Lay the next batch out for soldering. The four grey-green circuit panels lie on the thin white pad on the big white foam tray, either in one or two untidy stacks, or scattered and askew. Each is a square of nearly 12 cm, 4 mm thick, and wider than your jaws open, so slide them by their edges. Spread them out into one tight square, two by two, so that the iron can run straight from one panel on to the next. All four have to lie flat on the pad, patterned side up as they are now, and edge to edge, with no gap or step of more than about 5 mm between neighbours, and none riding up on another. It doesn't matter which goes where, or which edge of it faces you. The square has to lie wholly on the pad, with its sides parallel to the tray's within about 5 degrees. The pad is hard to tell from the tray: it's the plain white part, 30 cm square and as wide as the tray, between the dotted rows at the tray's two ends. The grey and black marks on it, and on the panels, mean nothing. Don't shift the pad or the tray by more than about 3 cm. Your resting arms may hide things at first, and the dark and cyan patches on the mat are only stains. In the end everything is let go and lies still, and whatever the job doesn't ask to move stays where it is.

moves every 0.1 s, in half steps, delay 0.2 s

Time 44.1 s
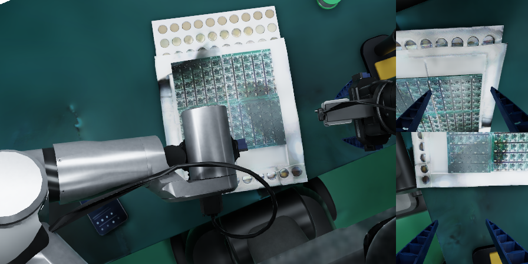C585 R572690274481598497486500599079e642591282 L499704257500600500401500486100e446602238

L411458515
L420462515
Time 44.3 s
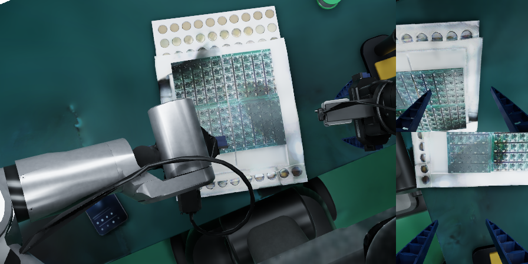C585 R572690274481598497486500599079e642591282 L489700259500600500401500486100e440598232

L426464517
L443472513
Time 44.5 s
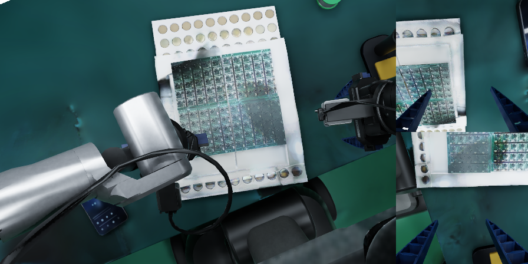C585 R572690274481598497486500599079e642591282 L481696260500600500401500486100e436594225

L453476513
L477488508
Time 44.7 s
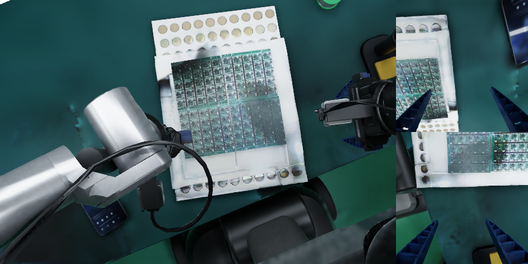C585 R572690274481598497486500599079e642591282 L474693261500600500401500486100e433591221

L491494505e495506491
Le498510495
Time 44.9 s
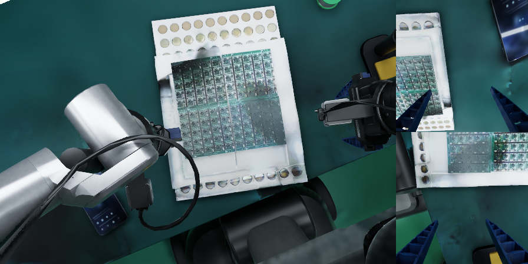C585 R572690274481598497486500599079e642591282 L470691261500600500401500485100e432589219

hold
hold
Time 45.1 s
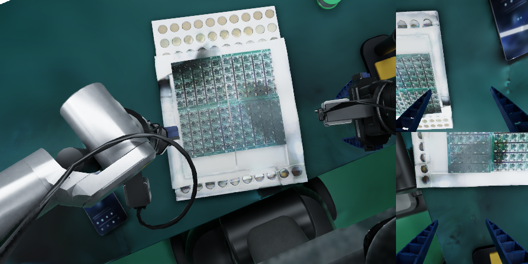C585 R572690274481598497486500599079e642591282 L469691262500600500401500485100e432589218

hold
hold
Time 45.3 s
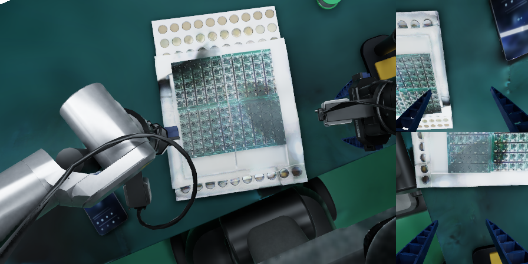C585 R572690274481598497486500599079e642591282 L470691262500600500401500485100e432590218

hold
hold
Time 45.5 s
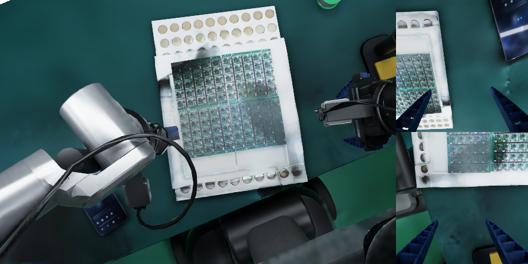C585 R572690274481598497486500599079e642591282 L469691262500600500401500485100e432590218

hold
hold
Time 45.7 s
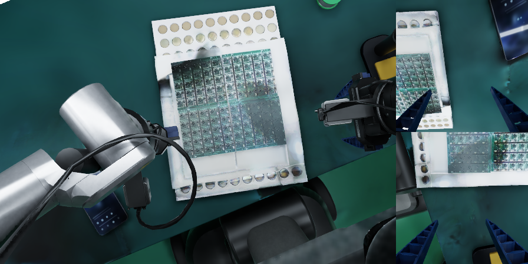C585 R572690274481598497486500599079e642591282 L469691262500600500401500485100e432590218

hold
hold
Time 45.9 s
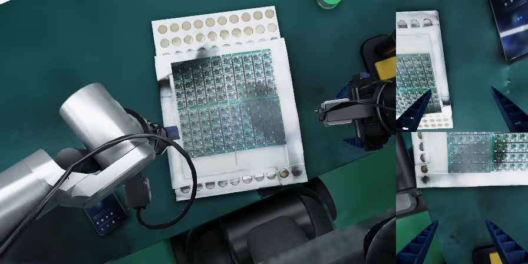C585 R572690274481598497486500599079e642591282 L469691262500600500401500485100e432590218

hold
hold
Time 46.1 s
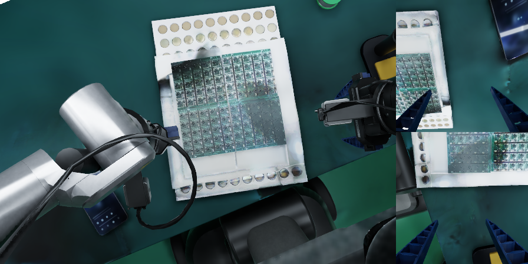C585 R572690274481598497486500599079e642591282 L470691262500600500401500485100e432590218

hold
hold
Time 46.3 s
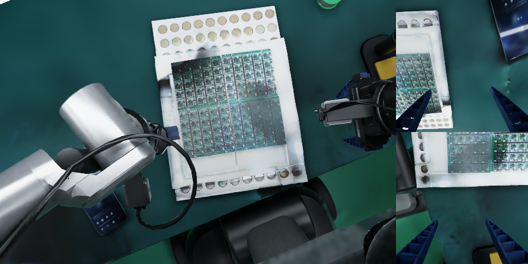C585 R572690274481598497486500599079e642591282 L469691262500600500401500485100e432590218

done
